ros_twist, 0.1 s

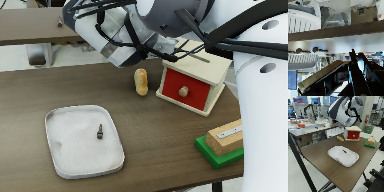R 867 -24 157, 84 -14 -53, 17 99 -1, 12. Camera -97 213 690, 74 -22 -63, -17 -98 15

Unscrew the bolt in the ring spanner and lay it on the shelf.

twist: {linear: {x: 0.000, y: 0.000, z: 0.000}, angular: {x: 0.00, y: 0.00, z: 0.00}}
gripper: {position: 0.000}
